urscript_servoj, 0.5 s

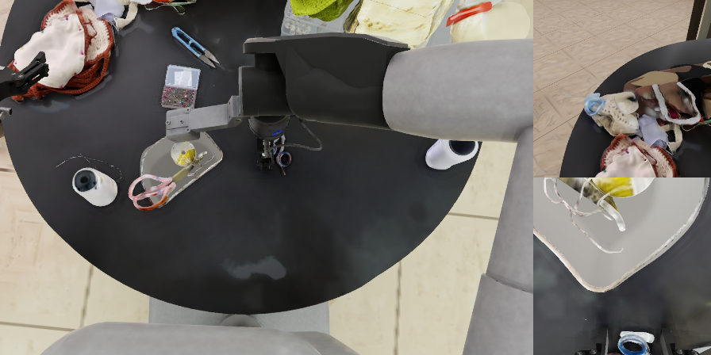R joints 103 14 -131 -95 74 50 22, 364 -48 17, 0 -3 -100, 100 0 0, 45. L joints 19 49 -13 -126 -59 47 13, 457 318 154, 82 -12 -56, -15 -99 -1, 70. Camera 141 -15 841, 20 -4 -98, 0 -100 4
servoj([1.7924, 0.2387, -2.2813, -1.6518, 1.2914, 0.8668, 0.3872]) # right
rq_move(92) # right
servoj([0.3314, 0.8481, -0.2195, -2.1921, -1.0237, 0.8118, 0.2310]) # left
rq_move(0) # left

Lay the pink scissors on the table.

servoj([1.8636, 0.2537, -2.2580, -1.6957, 1.2936, 0.8807, 0.4360]) # right
rq_move(86) # right
